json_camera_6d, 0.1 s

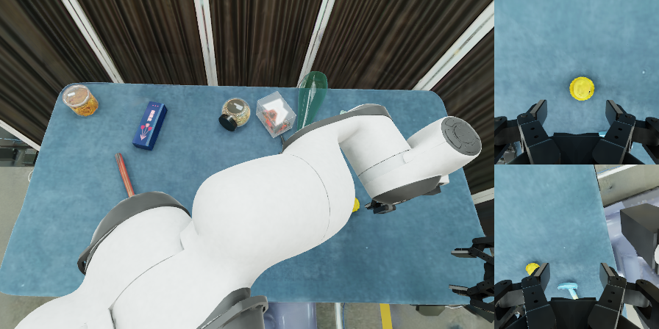R 428 215 549, -26 28 92, -33 87 -36, 60. L 319 71 723, -3 35 94, 2 94 -35, 70. Camera 813, 2 -37 -93
{"right": {"position": [0.428, 0.215, 0.549], "rotation": [0.905, 0.403, 0.135, -0.334, 0.871, -0.360], "gripper": 0.060}, "left": {"position": [0.319, 0.071, 0.723], "rotation": [1.000, -0.006, 0.030, 0.016, 0.936, -0.352], "gripper": 0.070}}

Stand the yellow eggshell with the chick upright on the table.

{"right": {"position": [0.428, 0.215, 0.549], "rotation": [0.905, 0.404, 0.134, -0.335, 0.871, -0.360], "gripper": 0.060}, "left": {"position": [0.313, 0.076, 0.717], "rotation": [1.000, 0.006, 0.022, 0.003, 0.925, -0.379], "gripper": 0.070}}
